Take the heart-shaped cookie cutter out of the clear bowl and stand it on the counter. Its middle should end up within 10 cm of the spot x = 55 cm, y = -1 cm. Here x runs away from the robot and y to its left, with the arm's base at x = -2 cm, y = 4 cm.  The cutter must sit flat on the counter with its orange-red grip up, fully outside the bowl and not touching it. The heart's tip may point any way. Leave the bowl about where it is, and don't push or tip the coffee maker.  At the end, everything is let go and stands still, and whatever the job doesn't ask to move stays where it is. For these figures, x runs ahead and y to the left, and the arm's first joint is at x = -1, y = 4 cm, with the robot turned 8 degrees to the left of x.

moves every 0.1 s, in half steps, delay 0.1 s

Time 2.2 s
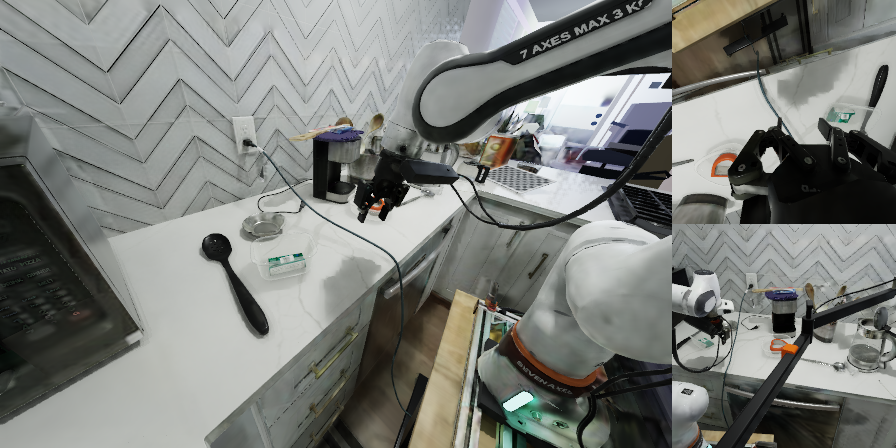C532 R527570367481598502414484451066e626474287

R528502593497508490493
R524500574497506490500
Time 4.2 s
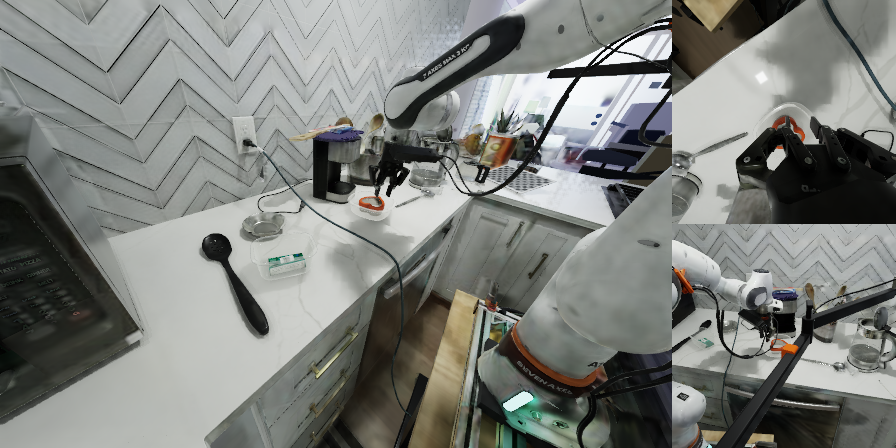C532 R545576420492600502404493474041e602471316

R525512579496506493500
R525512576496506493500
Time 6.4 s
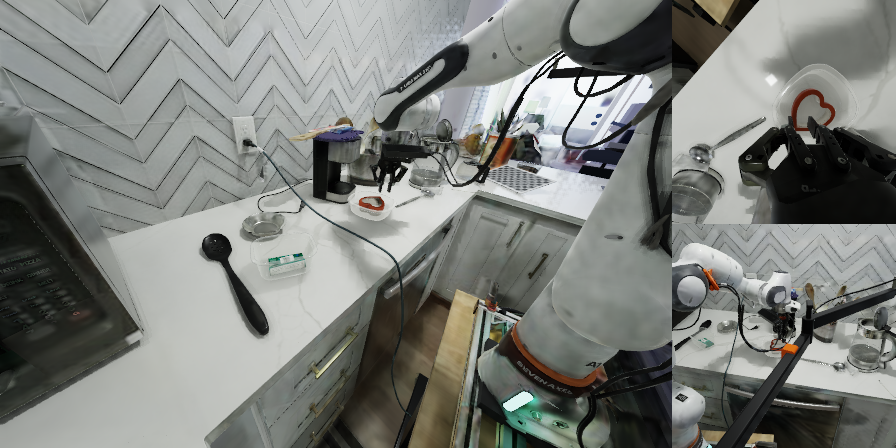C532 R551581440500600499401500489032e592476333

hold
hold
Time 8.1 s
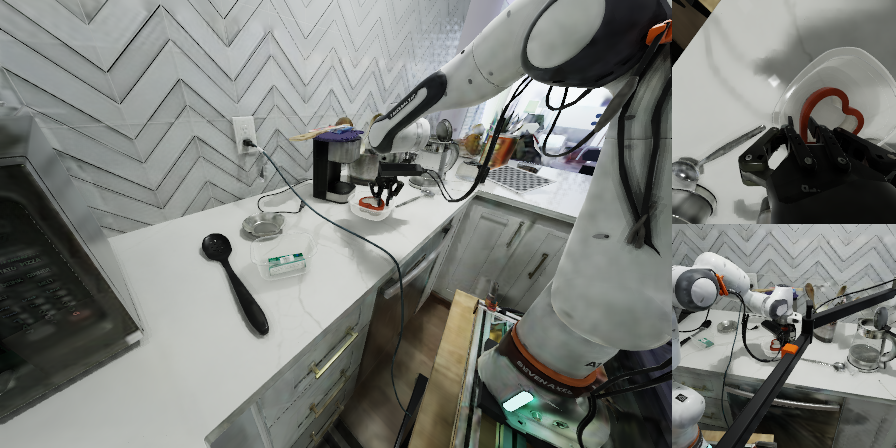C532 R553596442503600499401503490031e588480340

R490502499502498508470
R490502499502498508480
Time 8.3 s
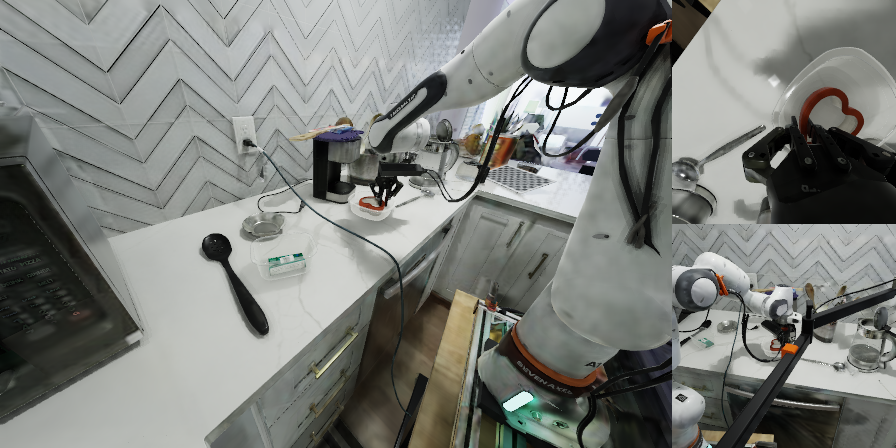C532 R553596442503600499401503490016e588480340

R490500499502496508488
R490498499502496508488
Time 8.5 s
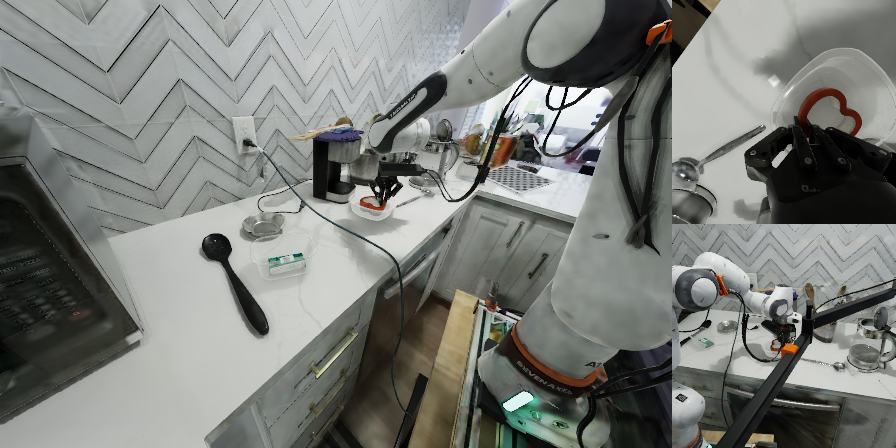C532 R553596442503600499401503490012e588480340

R492476498503496505488
R495454496
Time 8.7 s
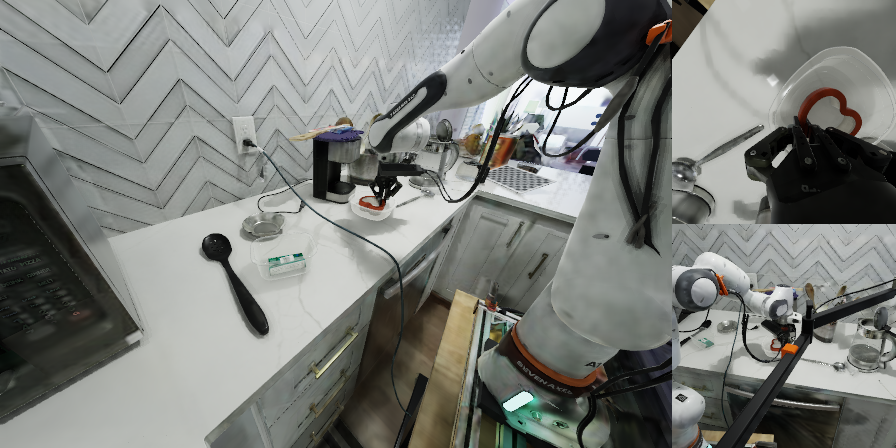C532 R552596443502600499401502489012e588480340

R497408495
R499370494
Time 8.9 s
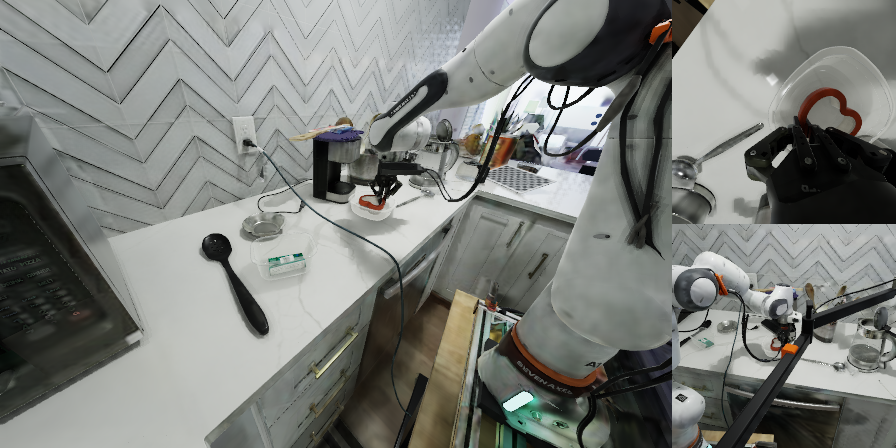C532 R552594443501600500401501489012e588480339

R502388492
R506424491
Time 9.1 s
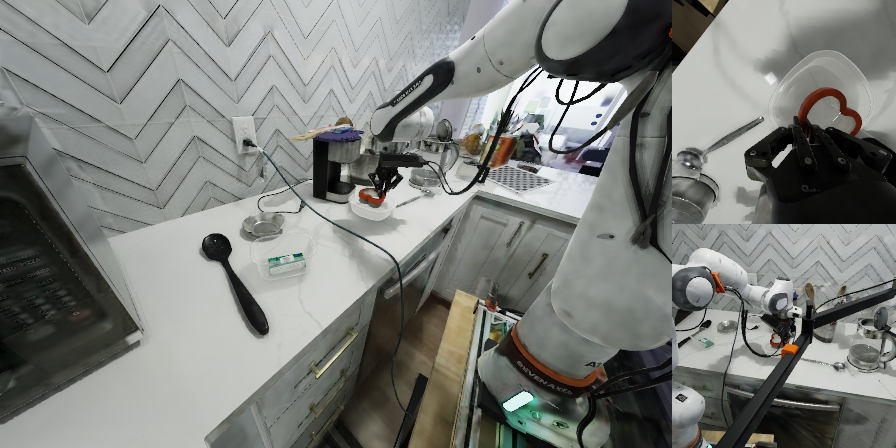C532 R551586443500600501401500489012e590478337

R511466491
R512492493
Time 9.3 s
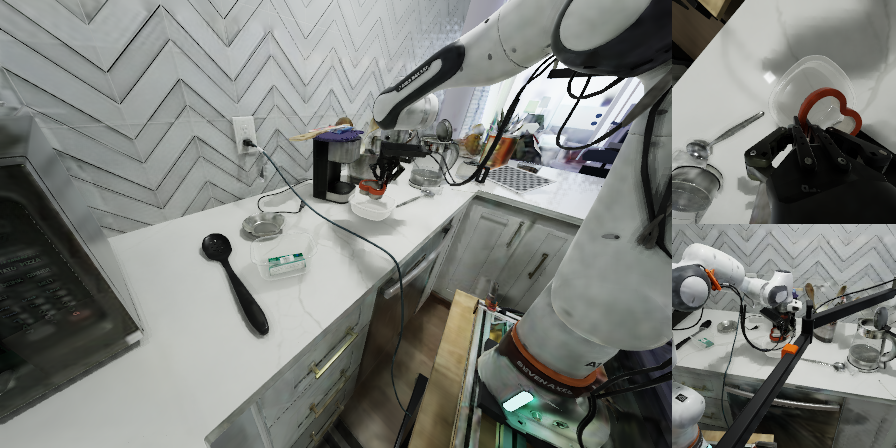C532 R550579443498600501401498489012e591477334

R511500495
R510498497
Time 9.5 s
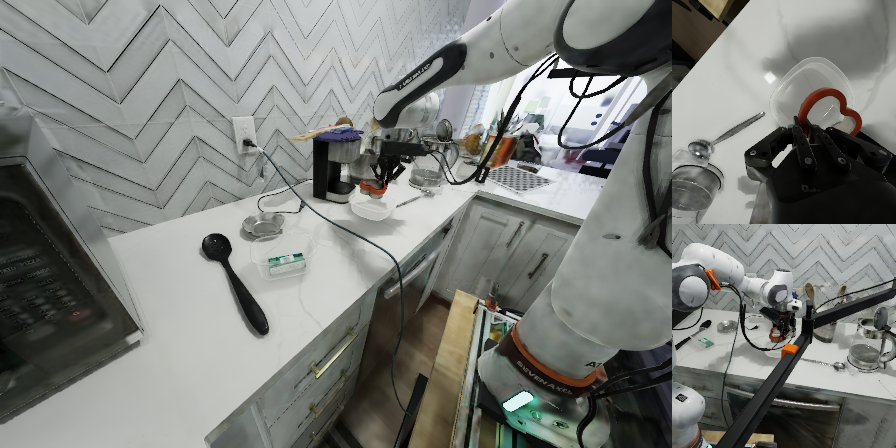C532 R551579443499600501401499488012e592477334

R506498499
hold
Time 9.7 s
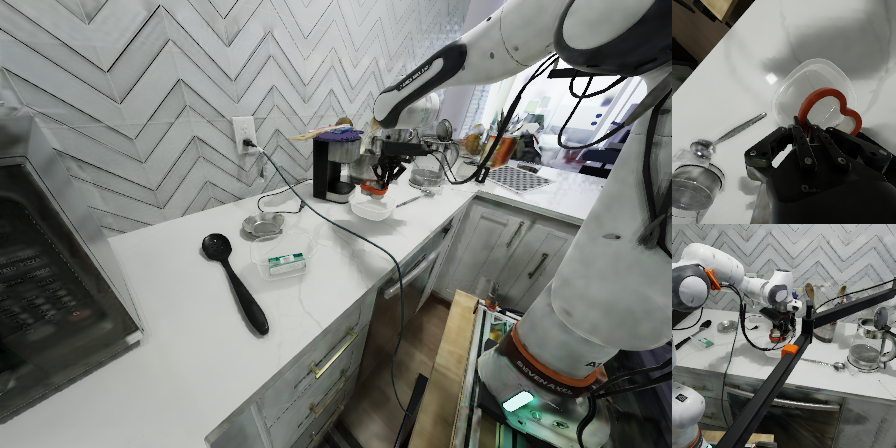C532 R552579442500600500401500488012e592477334

hold
R498496501
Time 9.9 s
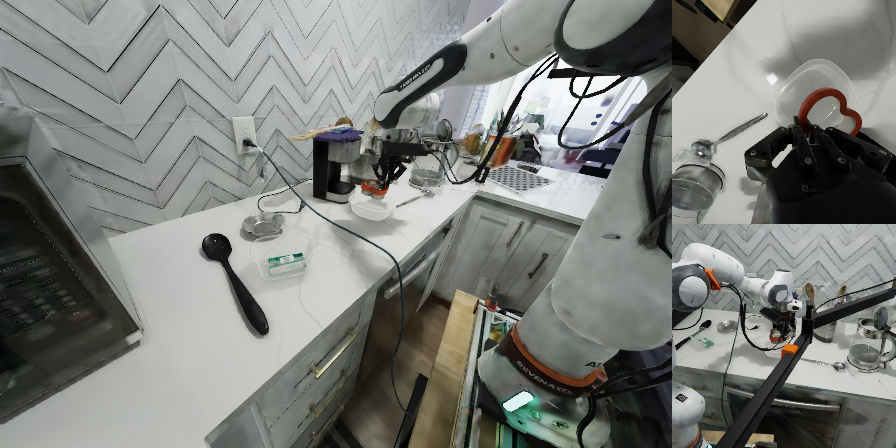C532 R552579442501600500401501488012e592477334

R498496501
R497496499
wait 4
R476494484
R454486467
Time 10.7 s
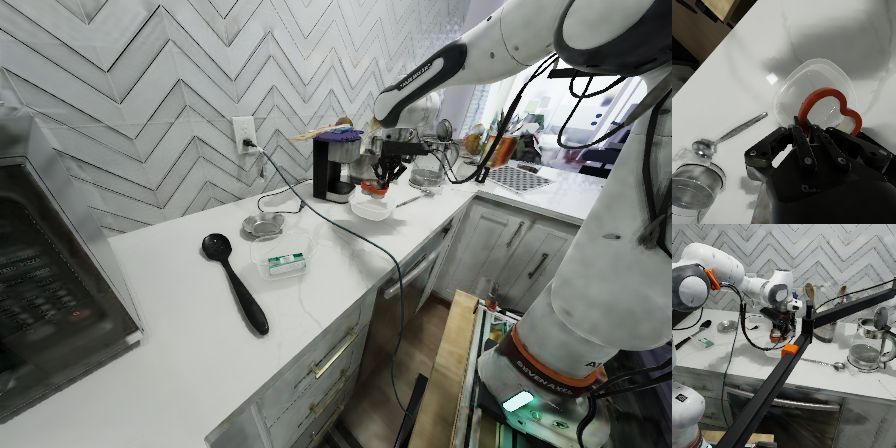C532 R552579442501600500401501488012e592477334

R435480451
R424478441
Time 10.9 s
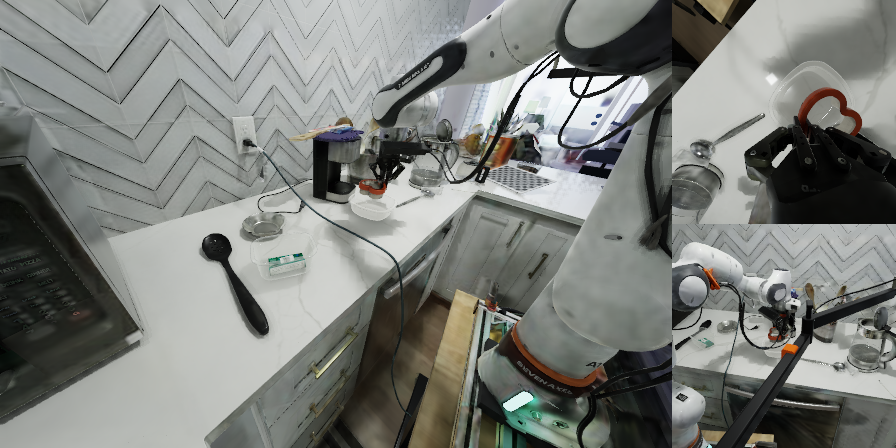C532 R549578441501600500401501488012e591476333

R429480440
R432484438
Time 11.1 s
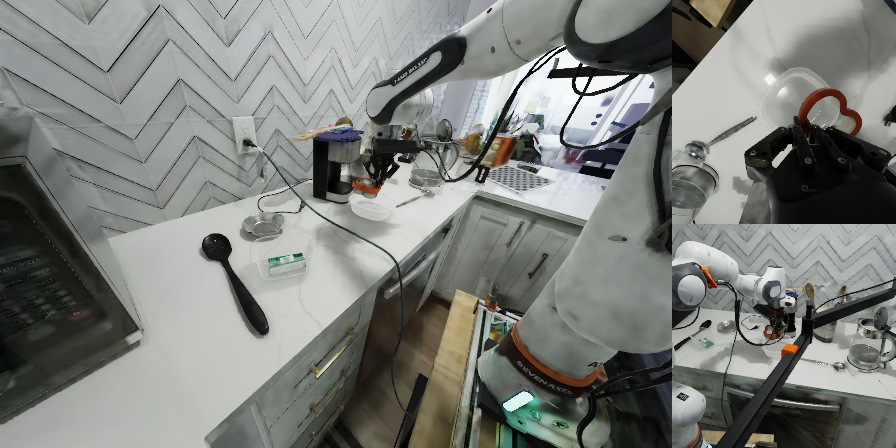C532 R542576437501600500401501488012e591476332

R434488437
R439492439
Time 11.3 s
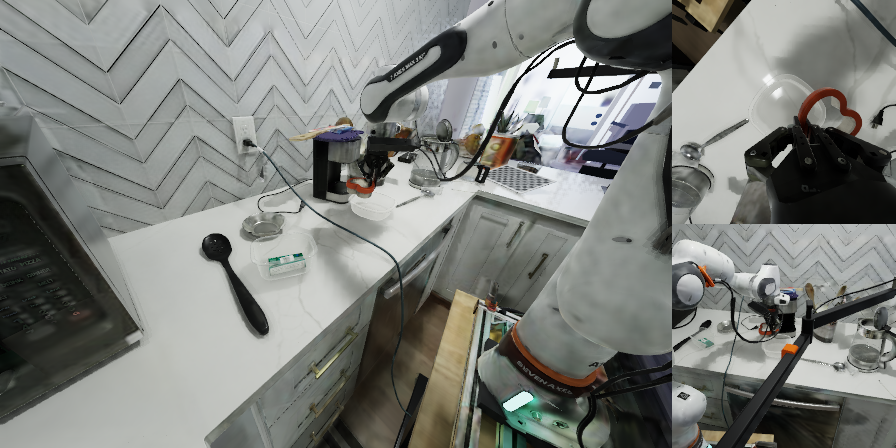C532 R537575433501600500401501488012e591476330

R435498436
R434502435
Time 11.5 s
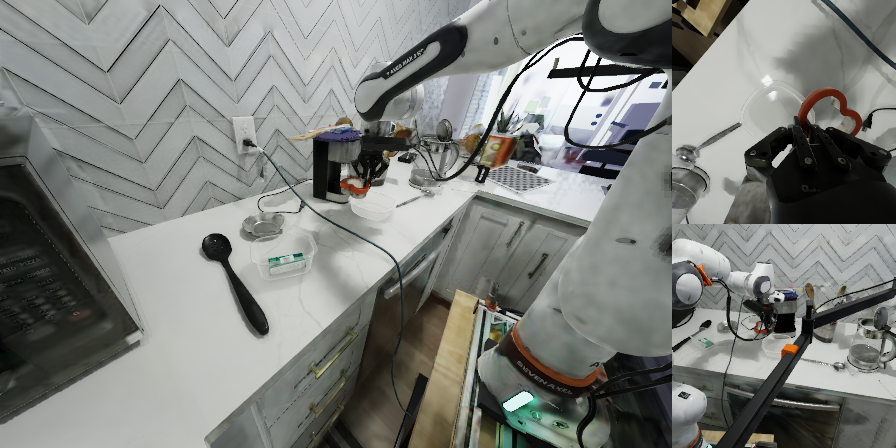C532 R531574429501600500401501488012e590475329

R439504439
R439516439
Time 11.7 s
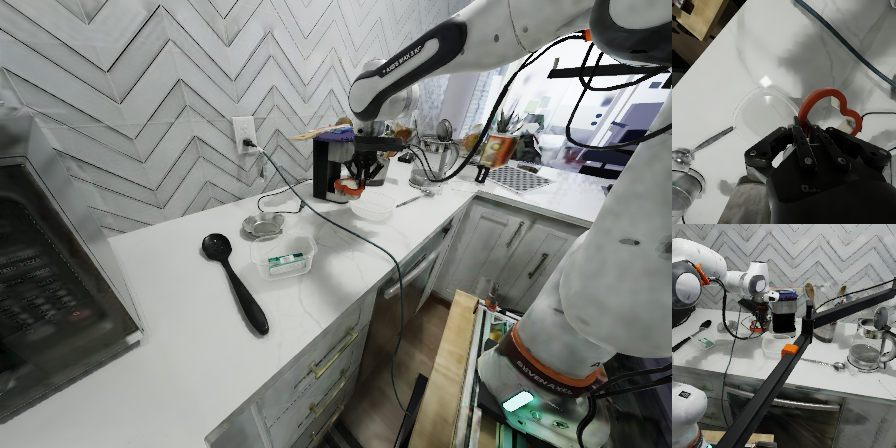C532 R526573424501600500401501488012e590475327

R439526441
R452548452
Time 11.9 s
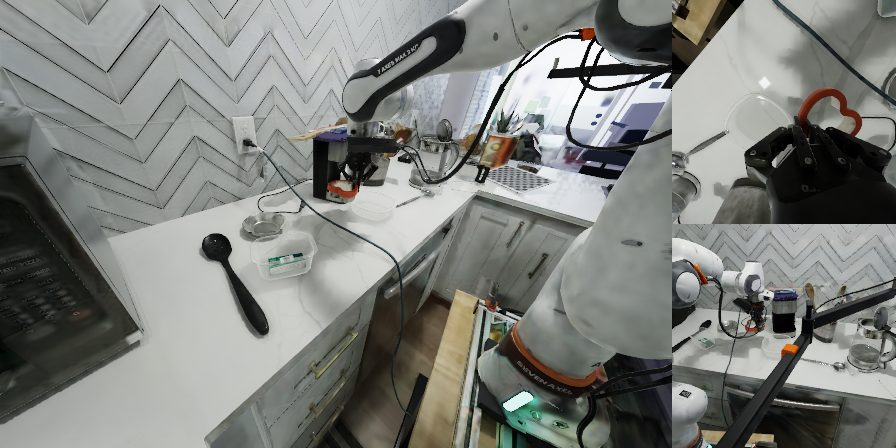C532 R521574420501600500401501488012e589475327

R463568466
R480582486
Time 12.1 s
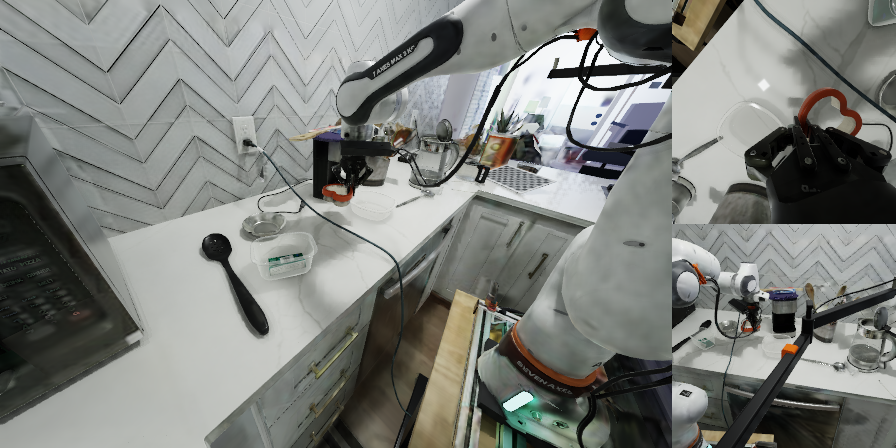C532 R517576416502600499401501488012e588475326

R490586499
R496570505
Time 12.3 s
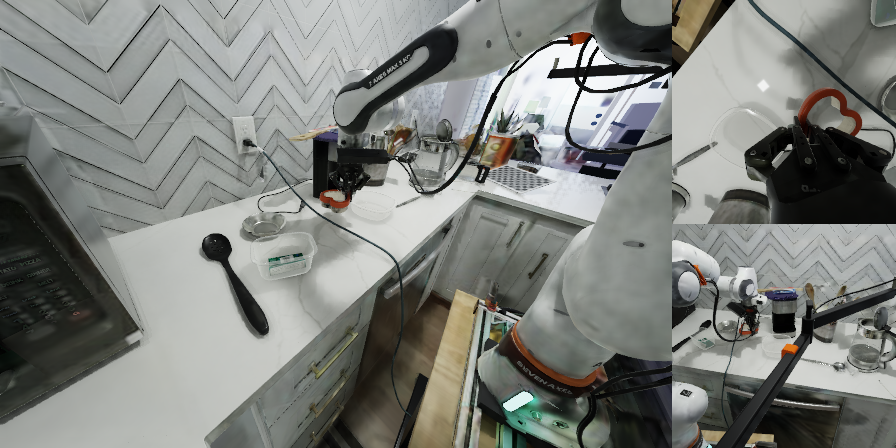C532 R516581414502600499401502488012e587475327

R497560507
R497550507
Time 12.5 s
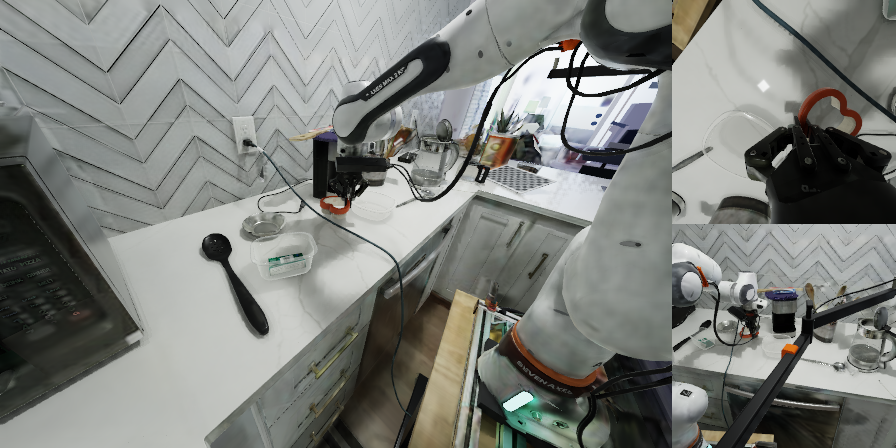C532 R516586414502600499401502488012e586476328

R497546507503502505490
R497540507503502505490
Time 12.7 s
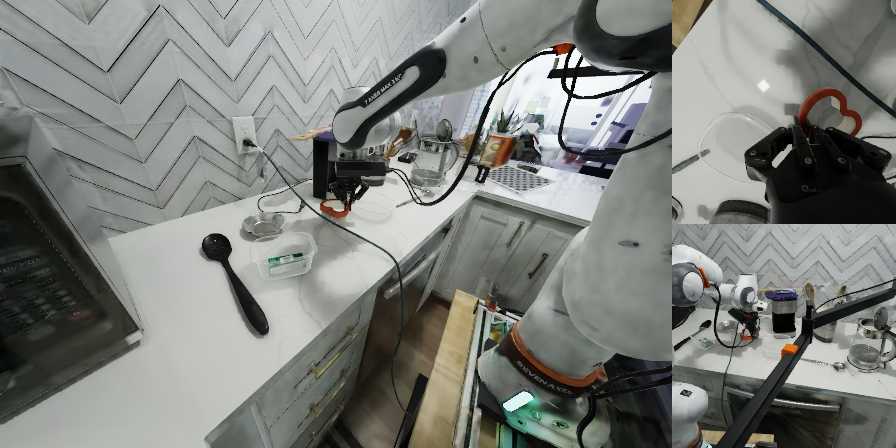C532 R516589415502600499401502488012e585477329

R497536507
R497534507
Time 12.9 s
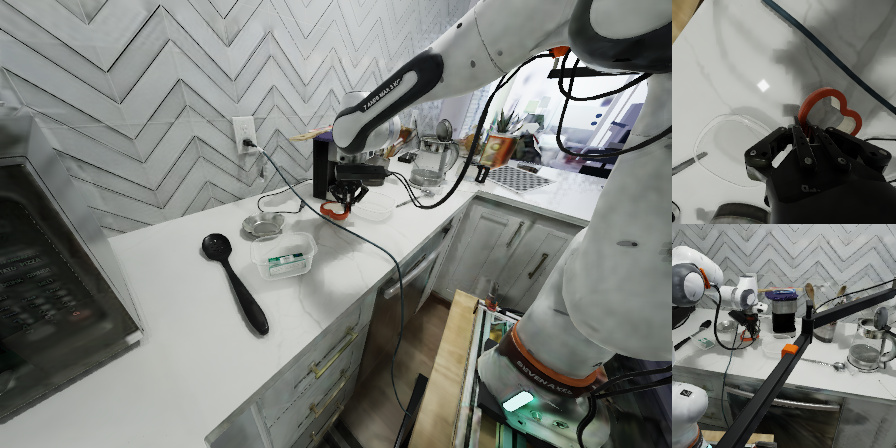C532 R516591415502600499401502488012e584477329

R497532507
R499532505
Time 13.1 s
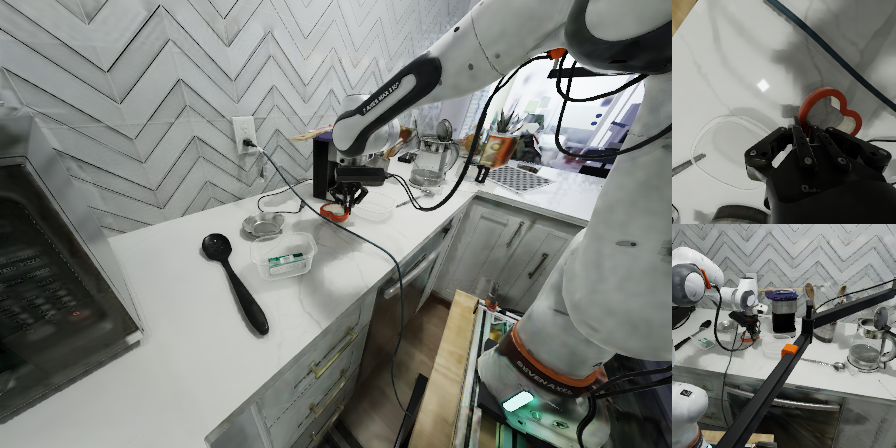C532 R516593415502600499401502488012e584477330

R499530505
R499528505
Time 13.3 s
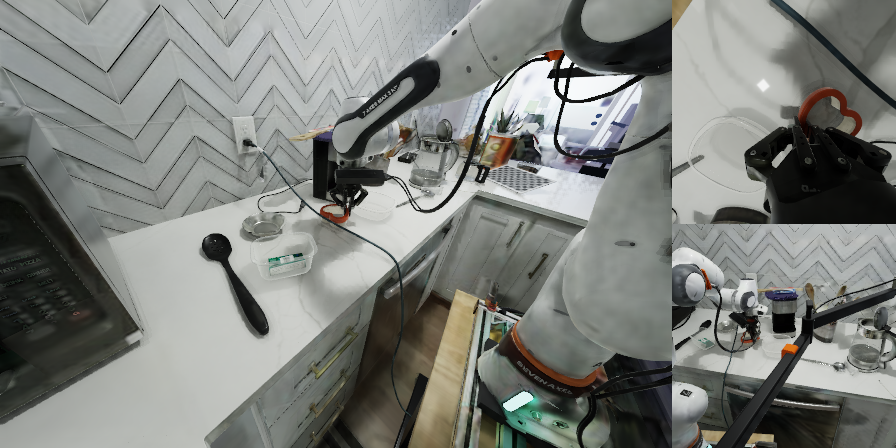C532 R516594415502600500401502488012e583478330

R496522505
R496518505
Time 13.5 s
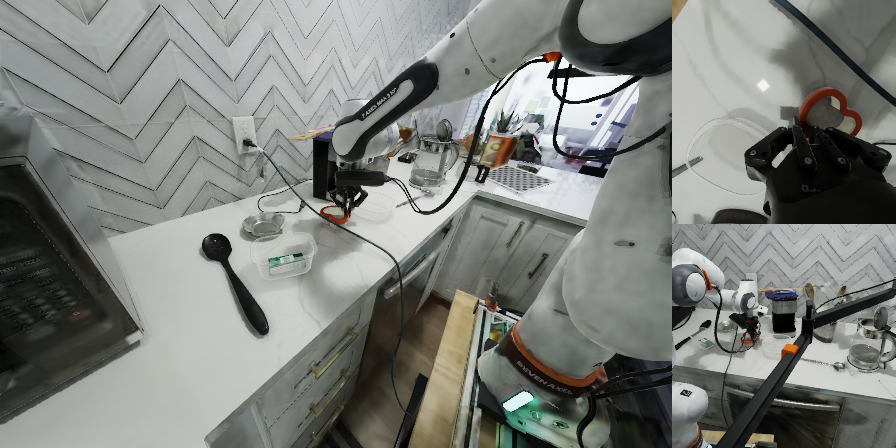C532 R516595415502600500401502488012e583478331

R496514505
R496514505
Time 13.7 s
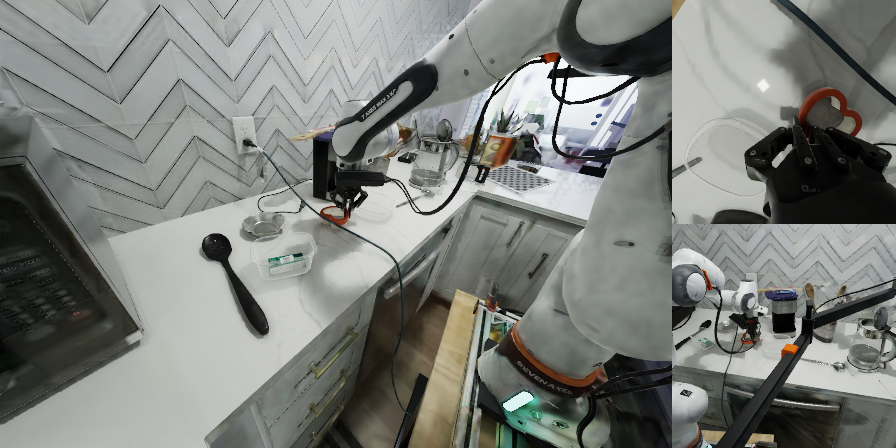C532 R516596415502600500401502488012e583478331

R496514505
R498512504
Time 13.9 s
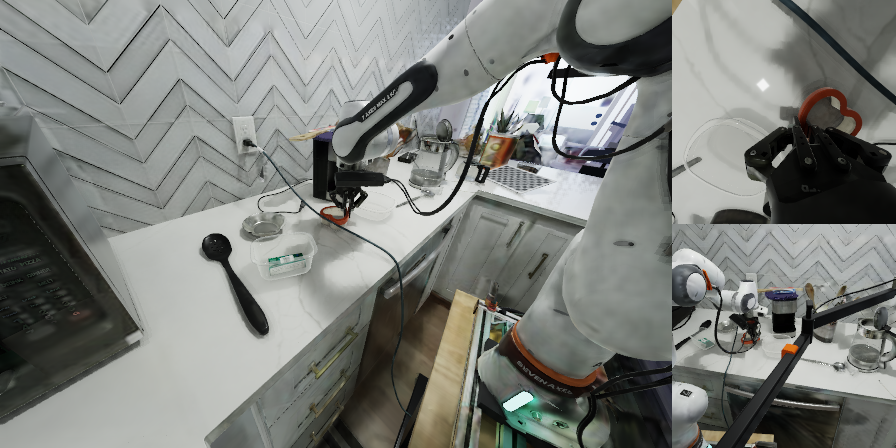C532 R516596415502600500401502488012e583478331

R498508501
R497504499
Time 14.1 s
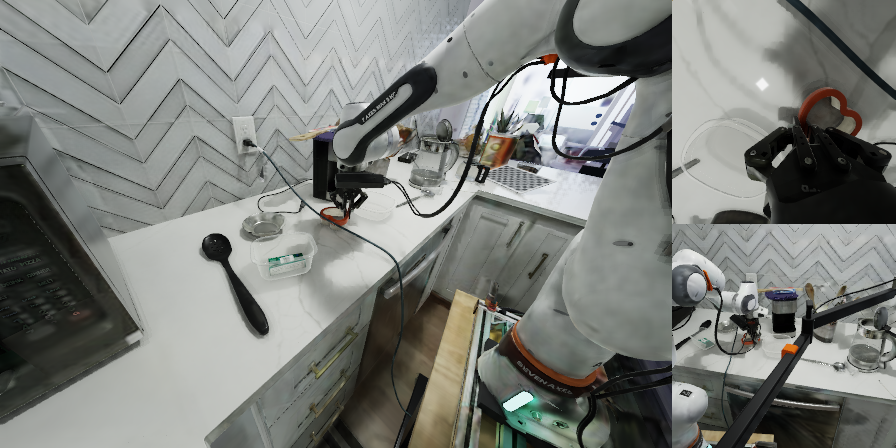C532 R516597416501600501401501489012e583478331

hold
R496500498
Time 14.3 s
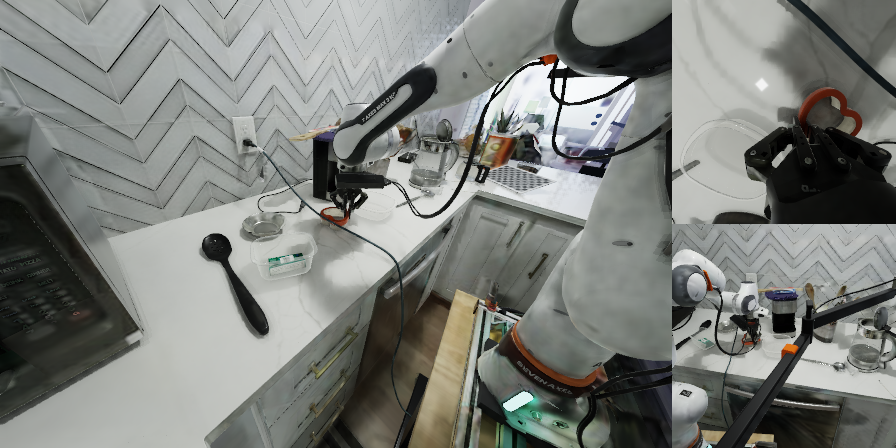C532 R516597416501600500401501490012e583478331

R496500498
R496500498
